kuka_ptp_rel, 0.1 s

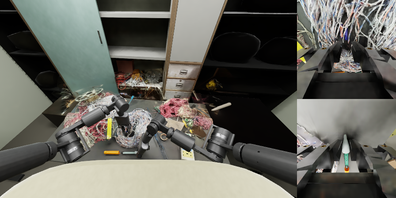R joints -51 107 34 -54 32 76 145, 386 73 21, 1 28 -96, -100 2 0, 18. L joints -129 -99 142 -61 -25 93 -44, 544 182 58, 0 -1 -100, -10 -99 1, 24. Torso joints 185. Base. Camera 115 -1 800, 73 0 -68, 0 -100 0

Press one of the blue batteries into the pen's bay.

R: GRIP(0.0)
L: PTP_REL {A1 -0.14, A2 0.38, A3 0.65, A4 0.17, A5 -0.65, A6 -0.54, A7 -0.20}
L: GRIP(18.7)
